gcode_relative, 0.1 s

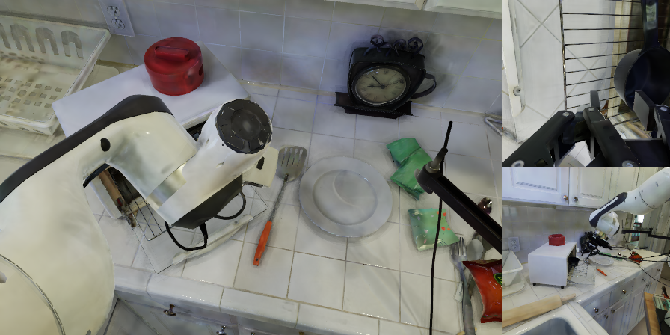R 588 -149 146, 44 11 -89, 86 23 46, 40. Camera 158 -102 792, 53 -17 -83, -33 -94 -2

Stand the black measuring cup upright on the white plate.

G91 G1 X1.4 Y0.4 Z0.2 A-0.1 B0.2 C0.0 S40.2
